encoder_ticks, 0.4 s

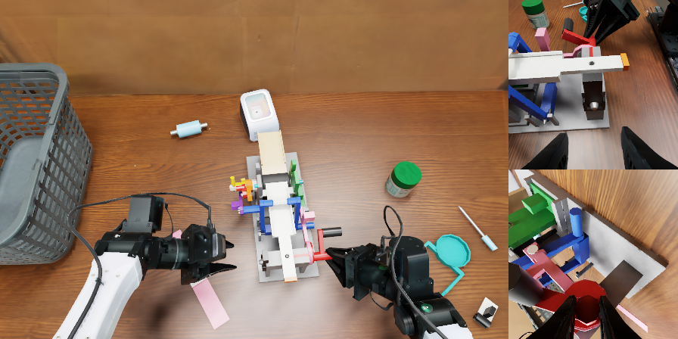R joints 7 48 13 -10 -34 91, 222 -129 96, 53 62 -58, -71 -6 -71, 19. L joints -2 72 41 -45 59 75, 208 93 162, 7 -87 -50, -100 -8 0, 39. Camera 20 36 866, 48 0 -88, -2 -100 -1
2132,2595,2191,1938,1665,3083,19,2025,2871,2509,1531,2724,2901,39

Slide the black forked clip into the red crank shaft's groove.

2126,2607,2191,1930,1648,3070,6,2073,2899,2531,1452,2753,3005,40
